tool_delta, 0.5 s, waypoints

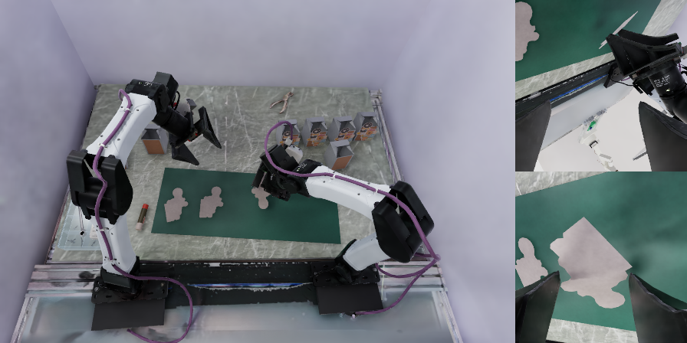R 77 868 428, -20 85 48, 90 35 -24, 68. L -100 748 475, 64 76 -2, 74 -61 27, 87. Camera 952, 5 87 49, 100 -6 0

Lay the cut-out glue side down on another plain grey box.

R579481455569533458489 L507600589483443420501
